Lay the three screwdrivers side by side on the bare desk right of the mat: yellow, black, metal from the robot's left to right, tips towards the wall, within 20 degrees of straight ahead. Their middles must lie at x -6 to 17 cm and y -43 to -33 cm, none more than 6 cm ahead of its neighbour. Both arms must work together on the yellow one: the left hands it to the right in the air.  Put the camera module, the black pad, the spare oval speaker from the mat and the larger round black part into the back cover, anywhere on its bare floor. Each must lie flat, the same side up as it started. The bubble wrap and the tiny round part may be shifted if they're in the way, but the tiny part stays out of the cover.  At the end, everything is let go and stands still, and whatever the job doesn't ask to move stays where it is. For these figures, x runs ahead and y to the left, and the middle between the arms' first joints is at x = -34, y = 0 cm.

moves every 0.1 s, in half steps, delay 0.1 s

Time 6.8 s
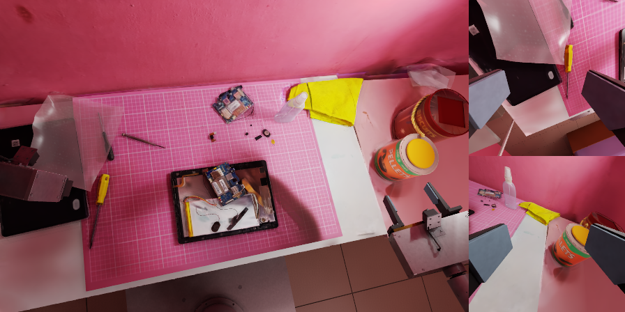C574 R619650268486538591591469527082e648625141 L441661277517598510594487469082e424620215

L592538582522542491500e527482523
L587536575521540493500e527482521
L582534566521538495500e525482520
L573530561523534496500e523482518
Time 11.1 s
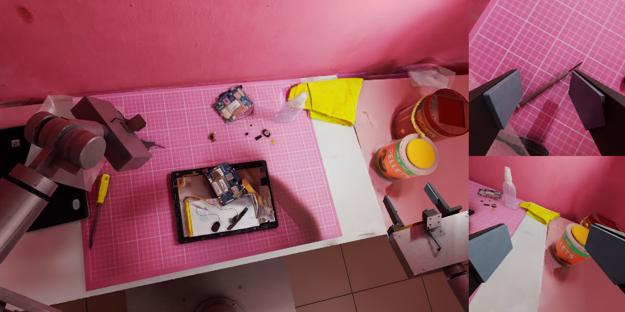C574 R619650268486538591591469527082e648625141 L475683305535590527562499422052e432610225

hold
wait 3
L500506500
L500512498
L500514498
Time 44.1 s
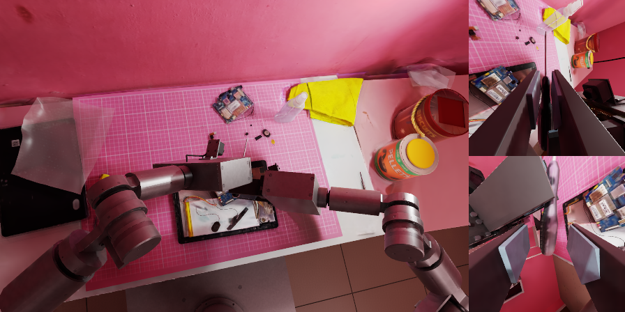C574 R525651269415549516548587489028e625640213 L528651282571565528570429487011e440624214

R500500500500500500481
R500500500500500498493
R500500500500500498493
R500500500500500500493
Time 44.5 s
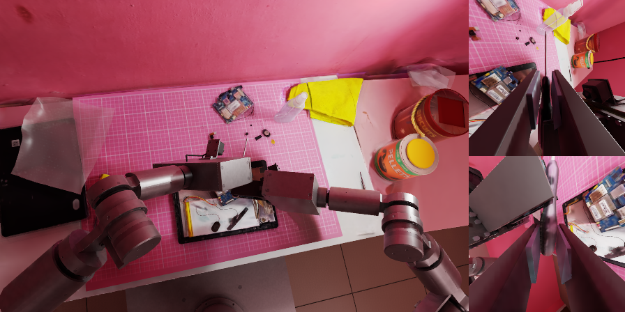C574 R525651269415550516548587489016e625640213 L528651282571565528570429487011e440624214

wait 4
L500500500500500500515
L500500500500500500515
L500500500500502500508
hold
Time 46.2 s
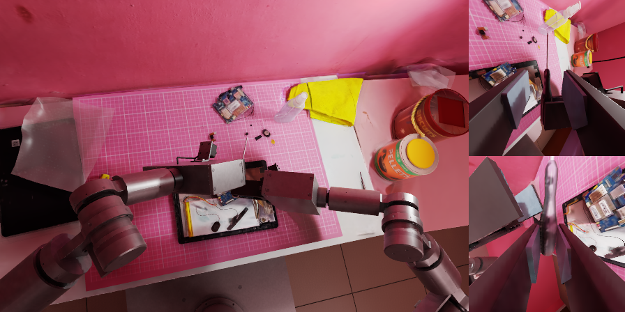C574 R525651269415550516549587489016e625640214 L523646279571565528570429488041e435624214

L496498499
hold
hold
hold
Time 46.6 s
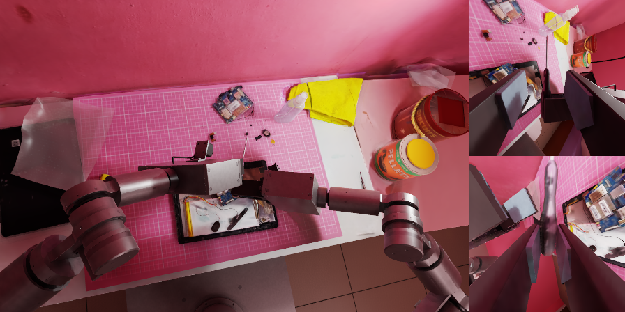C574 R525651269415550516549587489016e626640214 L523646279571565528570429488041e434623215

hold
R512512498501498494490e510498504
R550542490504490476490e536492518
R606576485507482455490e565482533
R661598484508476437490e590470543
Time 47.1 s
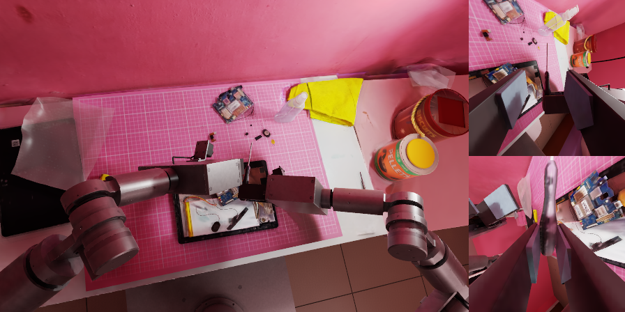C574 R536660267424564512564577495016e634637217 L523646279571565528570429488041e434623215

R711602486507474422490e606456546
R747586488503476417490e611444543
R761556488499482419490e608438532
R745526488498486427490e593440524
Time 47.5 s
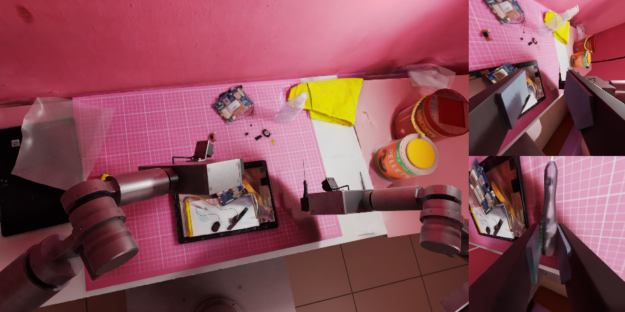C574 R586678263472596503596527511016e653628225 L523646279571565528570429488041e434623215

R696504490497490443490e571450514
R619496493495496467490e541468507
R543496499498500488490e516488503
R508498501
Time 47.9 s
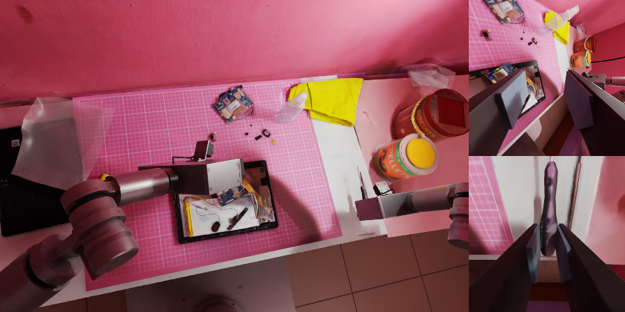C574 R613679261500600500599501515016e665621227 L523646279571565528570429488041e434623215

hold
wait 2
R500512498
R500524498
R500520498
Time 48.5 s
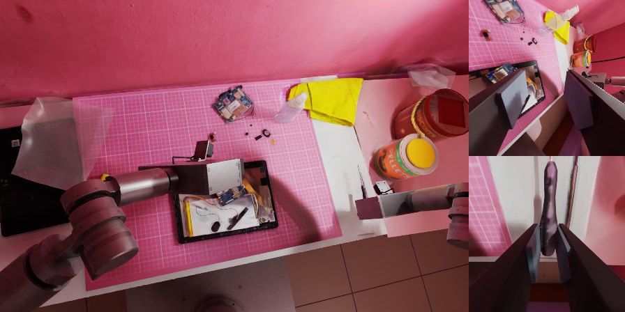C574 R614681262500600500599500515016e665621227 L523646279571565528570429488041e434623215

R500520500
R498524500
R498518498
R500514498
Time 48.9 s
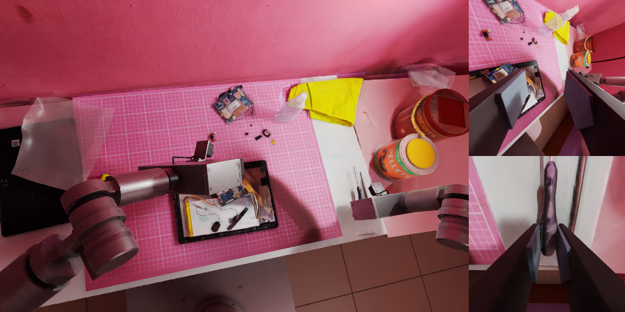C574 R613685261500600500599500515015e665622226 L523646279571565528570429488041e434623215

R500514500
R500512500
R500510500
R500504498500498500514
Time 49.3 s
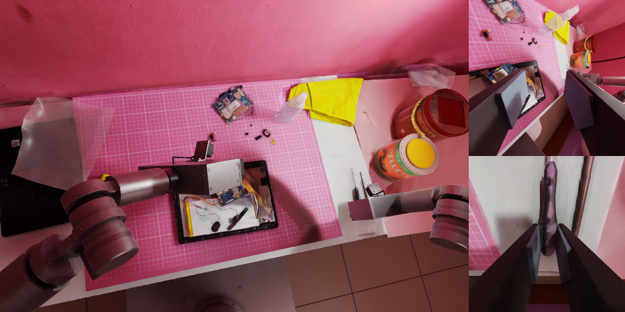C574 R613687262500600500599500515015e664622225 L523646279571565528570429488041e434623215

R500500498500498500508
hold
hold
hold
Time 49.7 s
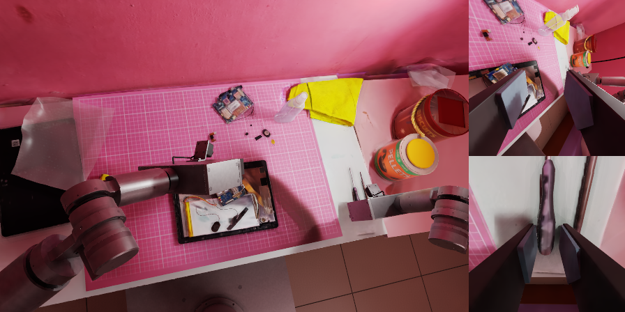C574 R613687261500600500599500515024e664622225 L523646279571565528570429488041e434623215

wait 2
R500492500
R502484502
R502482502
R500480502
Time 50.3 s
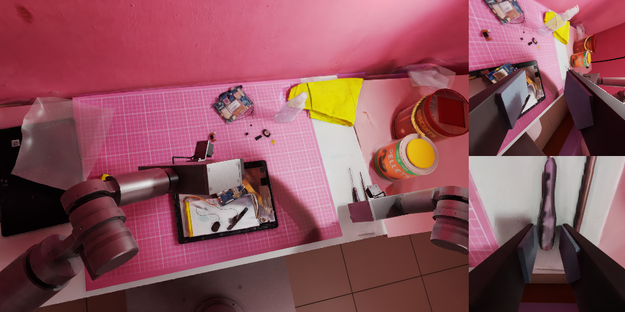C574 R613686261500600500599500516024e664622225 L523646279571565528570429488041e434623215

R500480502
R502482502
R502478502500502500518
R500472502500502500518e496502501
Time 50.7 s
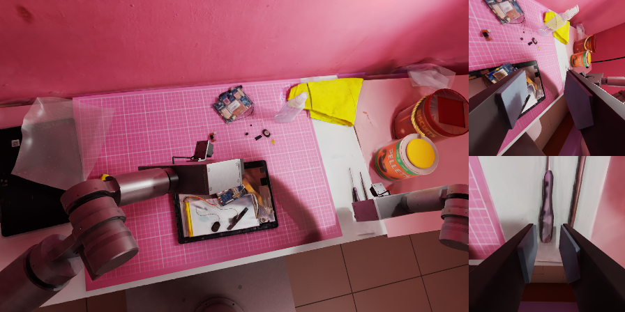C574 R614681261500600499599500516034e665621227 L523646279571565528570429488041e434623215

R500470502502500500507e496502501
R498474500
R500486500
hold
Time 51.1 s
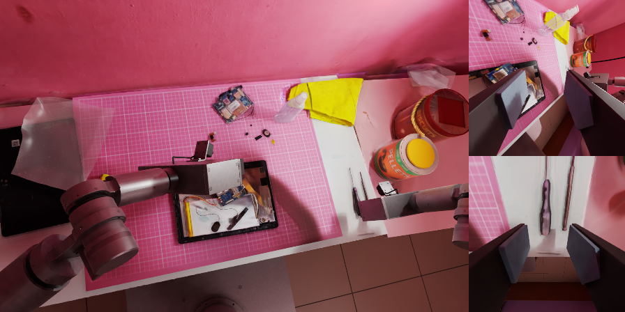C574 R614676261500600500599500516041e664621227 L523646279571565528570429488041e433623215

hold
hold
L477526502500502512500e493494505
L415588510493506541500e481480519
L333642515484510572500e470462534
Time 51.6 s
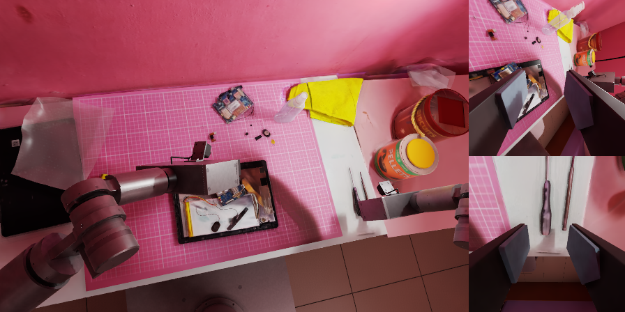C574 R614676261500600500599500516041e664621228 L518652280565571526575435488041e432622216

L263644512475510587500e461448540
L233606498470508586500e459444538
L259556487470504570500e465450531
L342518486479500543500e477466518
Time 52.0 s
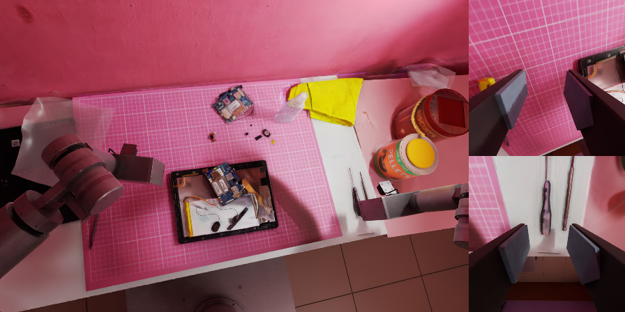C574 R614676261500600500599500516041e664621228 L469678280513599506599488488041e425613223

L438502496493500517500e491486507
L490500500
hold
hold
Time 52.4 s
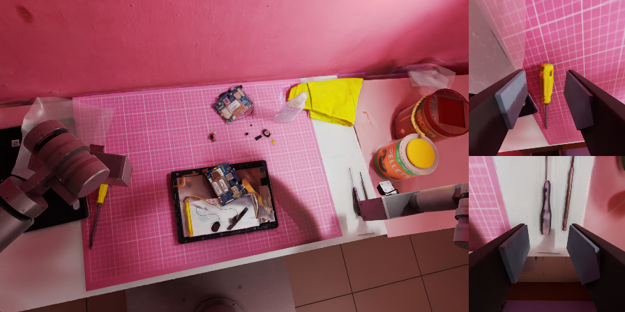C574 R614676261500600500599500516041e664621228 L455679278500600499599500488041e423609225

hold
L502512500
L502524498500502500500
L503520496
L502516498e516518490
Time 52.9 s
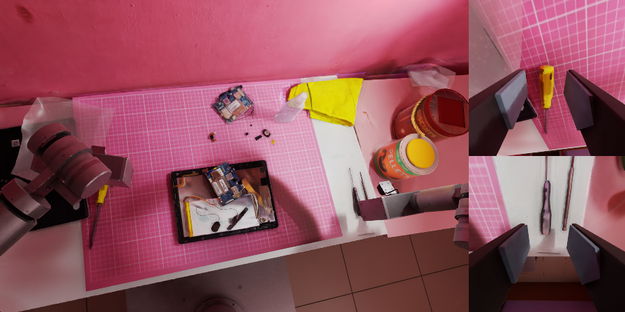C574 R614676261500600500599500516041e664621228 L455682278499600500599500488041e424610224

L502516500e518520489
L505518497
L500518498
L500516500
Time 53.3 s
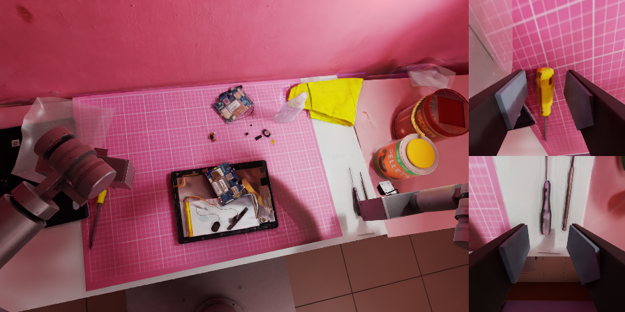C574 R614676261500600500599500516041e664621228 L455686278499600500599501488041e426613223

L500514500
L500506500500502498469
L500502498500502500469
L500500500500500500483
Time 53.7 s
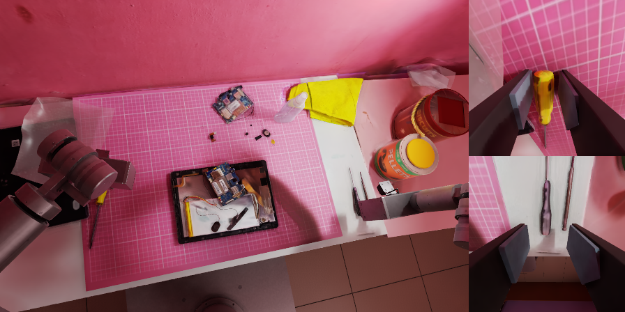C574 R614676261500600500599500516041e664621228 L456687278500600500599500486019e426613223

L500500500500500500491
L500500500500500500491
L500500500500500500491
L498494502
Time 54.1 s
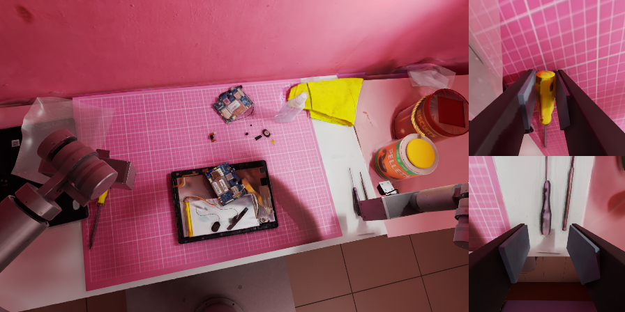C574 R614676261500600500599500516041e664621228 L456687278500600500599500486019e426613223

L496490501500498500490
L498482500
L498474500
L500476502e504500501
L500476502e506500501
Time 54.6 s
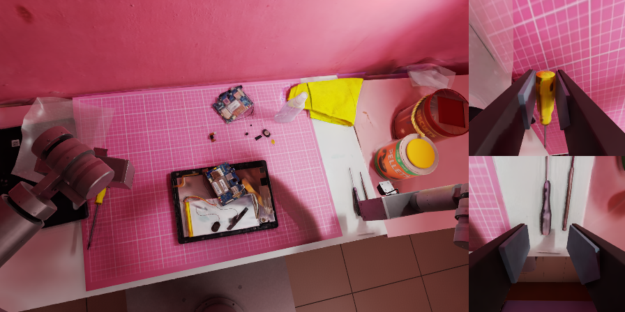C574 R614676261500600500599500516041e664621228 L454683278499600500599501488019e425612223

L502474500
L500476500
L500488502
hold
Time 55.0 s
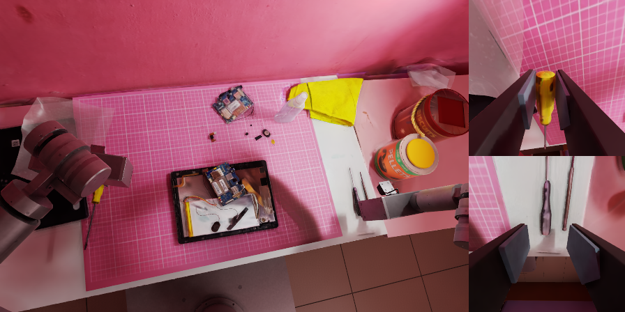C574 R614676261500600500599500516041e664621228 L455679278500600500599500487019e426612223

hold
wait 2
L540506492500498488490e507510493
L635512470499490455490e521538473
L724498446496480424490e537566449
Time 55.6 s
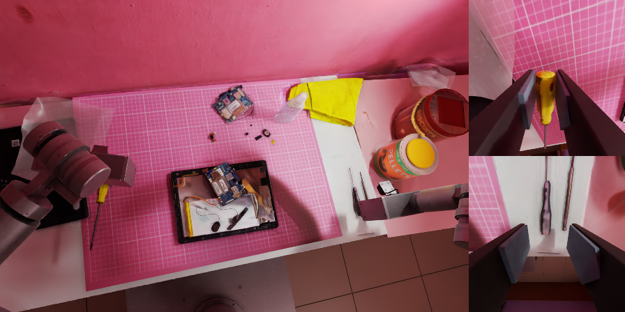C574 R614676261500600500599500516041e664621228 L468679276515599500598485491019e428616220

L750462434491474409490e547576435
L710432441487472417490e545566434
L626442464489480445490e532542453
L545476485495492479490e513516480
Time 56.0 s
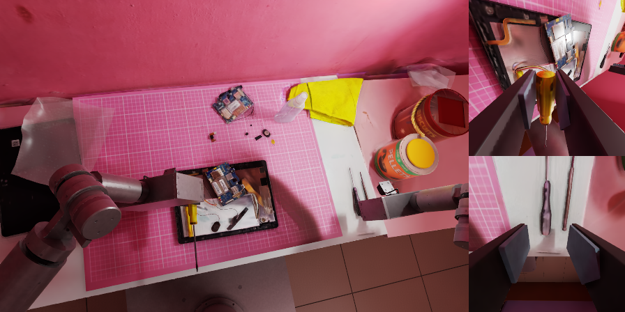C574 R614676261500600500599500516041e664621228 L508670266562578501578438509019e434627210

L509496497
hold
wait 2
R479506505501502504500e489506502
R423516512506506511500e458522507
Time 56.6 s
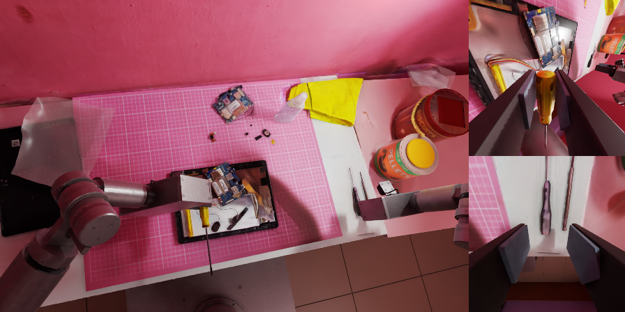C574 R612676262499600501599501515041e660623228 L511668265567575502574434511019e436629208

R351524518513512520500e417538513
R287518514519514532500e383548511
R243500500522512540500e358546503
R219472480519510546500e345536495
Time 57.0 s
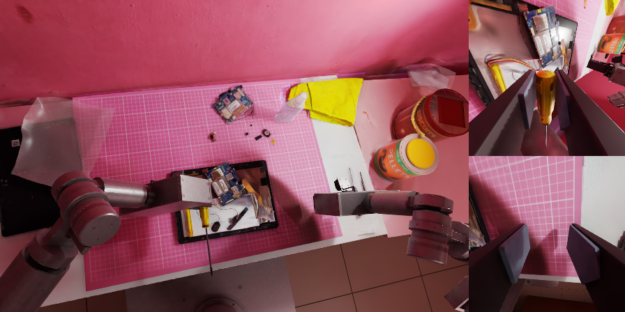C574 R571679266478596516598521505041e641629229 L511668265567575502574434511019e436629208

R220442462516508549500e344522486
R251422451515504547500e360510479
R310420448510502538500e392502478
R385444463506500525500e434498485
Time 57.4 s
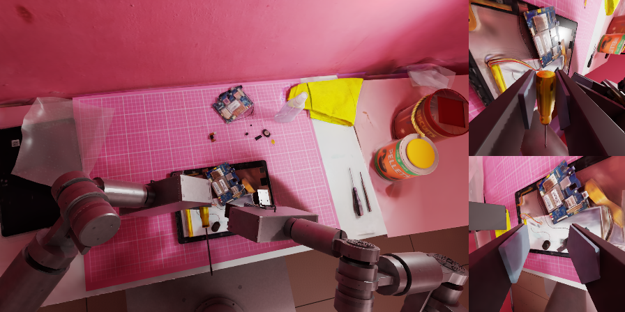C574 R524666259452583527587549504041e617633227 L511668265567575502574434511019e436629208

R456478483502498511500e475498494
R493498495
hold
hold
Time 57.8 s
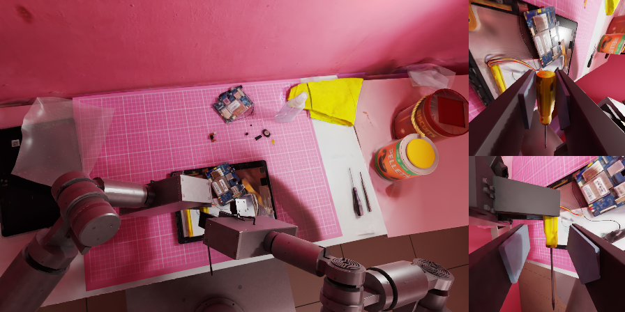C574 R514662255445579528583556506041e609633225 L511668265567575502574434511019e436629208

hold
R498504500
R496506499
R496508499
R496508499
R496506499e502492514
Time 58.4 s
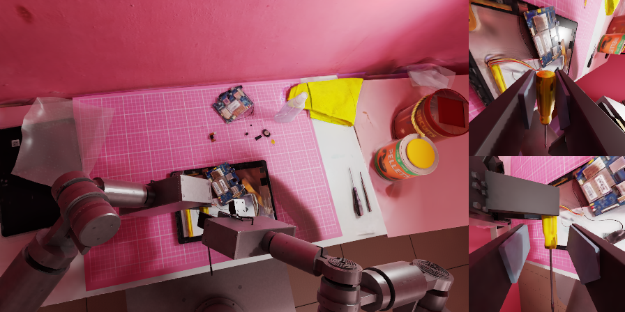C574 R513663255445579528583556505041e610633225 L511668265567575502574434511019e436629208

R496506499e503490519
R499506504
R499504504
R498504502
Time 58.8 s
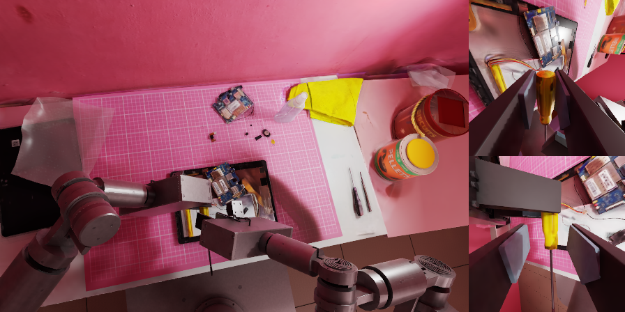C574 R512664255445579528583556505041e610632227 L511668265567575502574434511019e436629208

R498504502
R496504501
R498502502e500492514
R498502500e501490516
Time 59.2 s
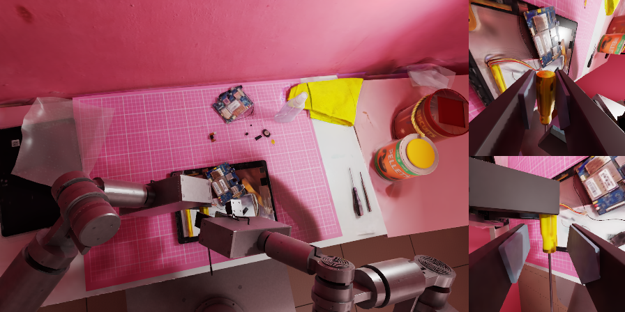C574 R512665255445579528583556505041e610632227 L511668265567575502574434511019e436629208

R499504504
R498504502
R498504502
R496506501
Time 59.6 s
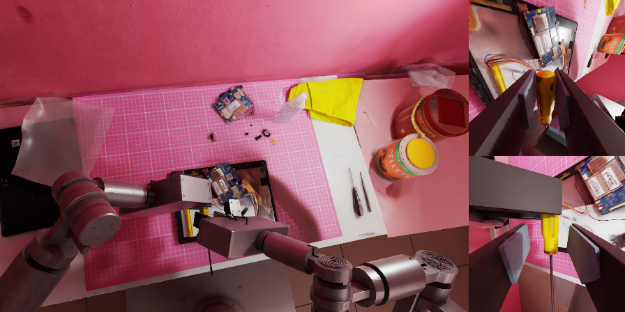C574 R511666255445579528583556505041e610631229 L511668265567575502574434511019e436629208

R498504502
R500502500500500498468
R500500500500500498468e498494510
R498498500500500500482e501494508
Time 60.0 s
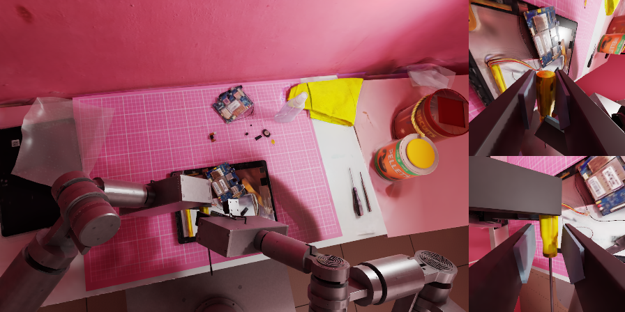C574 R511667256446579528583555505016e610631229 L511668265566575502574434511019e436629208

R500500500500500500494
R500500500500500500494
R500500500500500500494
hold
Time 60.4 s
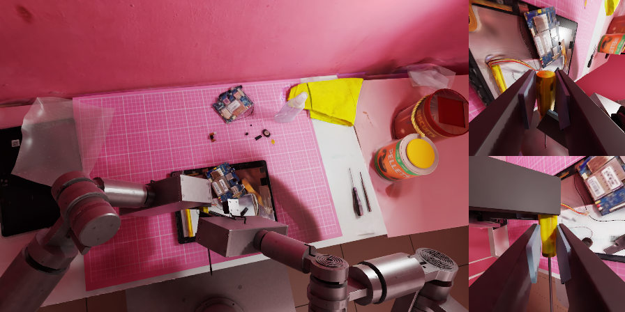C574 R511667256446579528583555505016e610630230 L511668265566575502574434511019e436629208

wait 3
L500500500500500500517
L500500500500500500517
L500500498500500500509
hold
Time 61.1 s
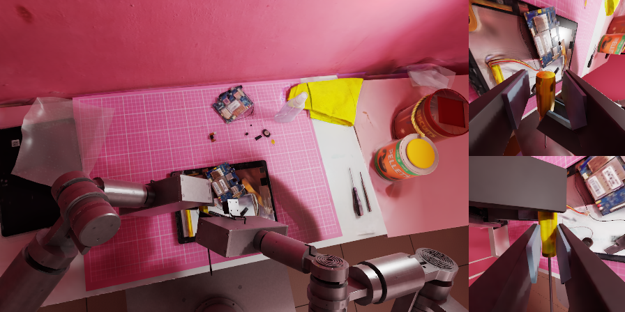C574 R511667256446579528583555505015e610630230 L511668265567575502574434511035e436629208

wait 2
L492492501
L484482501
L479480503
L486488502e474492508
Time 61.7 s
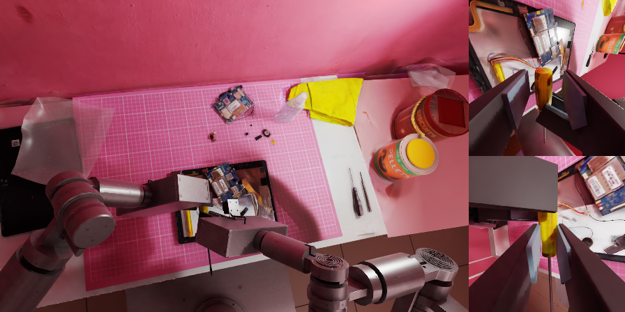C574 R511667256446579528583555505015e610630230 L509665265567574502574433511035e434628209

L486486500500500500506e472490510
L480482499500500502506
L488488502
L498496502
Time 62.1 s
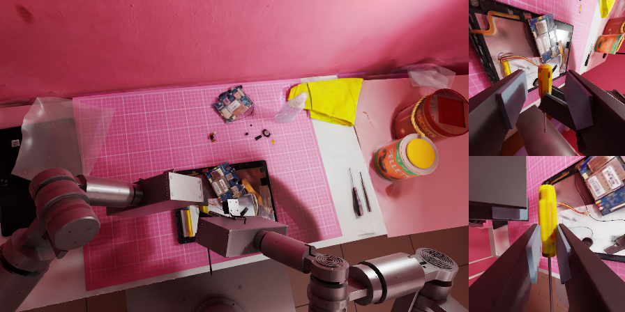C574 R511667256446579528583555505015e610630230 L507662265567575502574434511040e430627210

hold
hold
hold
R503498507498502500490e500500502
R510496524496512501490e500498502
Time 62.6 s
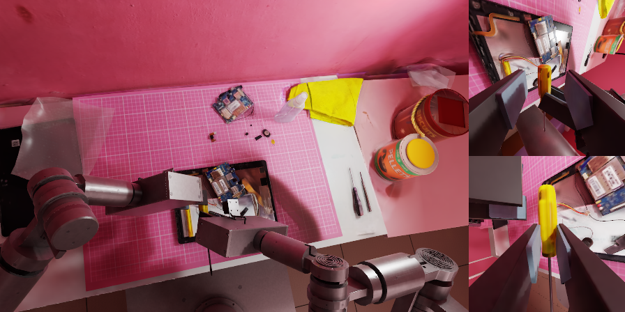C574 R511667255446580527583555505015e610630230 L507662265567575502574434511040e430627210

R522492548496526501504e502498502
R540490567492538501500e499498504
R553488582488548502490e499498504
R568488592485558504490e497498504
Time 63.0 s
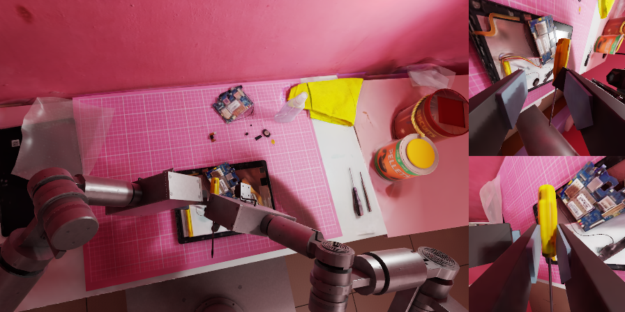C574 R519665269454581536580555478015e610630230 L507662265567575502574434512040e430627210

R584490595483566503504e497498504
R598492593479574505500e497498506
R612496585477582506490e497498504
R624502571474586508490e497498504
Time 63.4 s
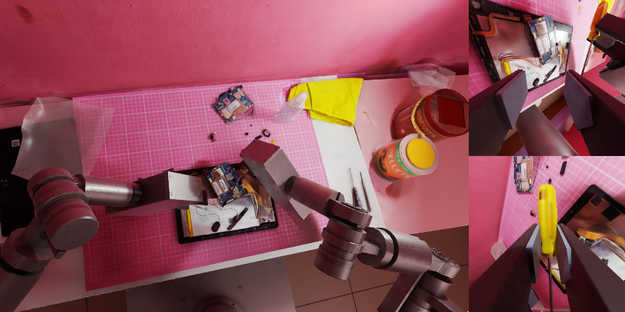C574 R541664289474586543552550431015e610629231 L507662265567575502574434512040e430627210

R631510552472590510504e498500502
R633516532470592507500e496500501
R630522509468592507490e494500501
R623526490468592507490e494500501
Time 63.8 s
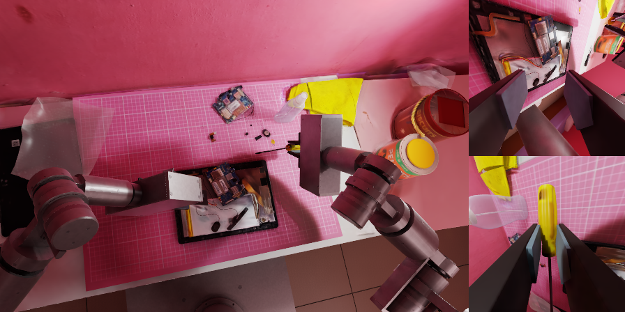C574 R570667296497594533489532406015e609629232 L507662265567575502574434512040e430627210

R613530468467590505504e492500501
R599530451465586500500e492500501
R585528439464580498490e490500500
R568524430464576498504e490500498
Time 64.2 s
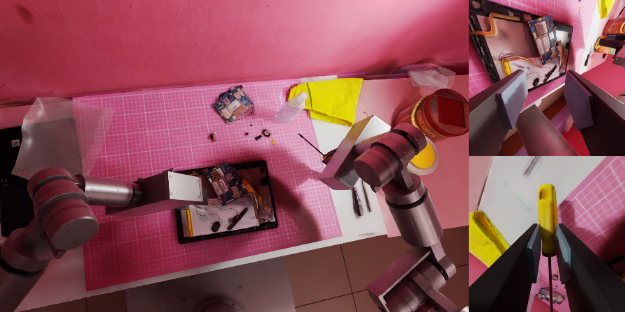C574 R593674286510599504431510428015e608630231 L507662265567575502574434512040e430627210

R553520426466568496500e492502497
R540516428468560495500e492502497
R529510432470552495490e492502497
R520506440475542494504e492500499
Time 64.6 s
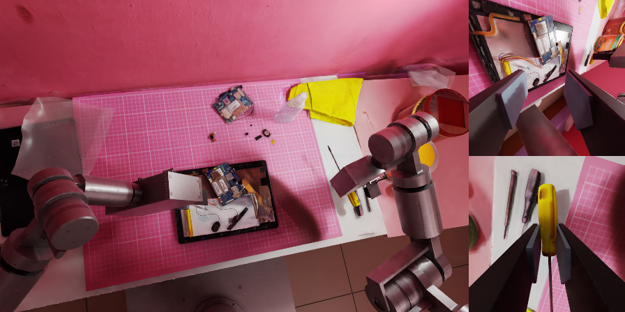C574 R602677273509597479407500462015e606630231 L507662265567575502574434512040e430627210

R512502451479532494500e494500499
R508502465484522497500e496500499
R503500480490512498500e496500499
R501500492496504499500e498500500
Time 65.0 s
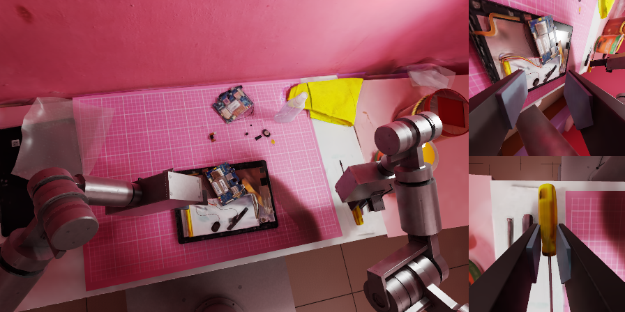C574 R604677263506593463401500484015e605630231 L507662265567575502574434512040e430627210

hold
hold
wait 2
R500512498
R500524498
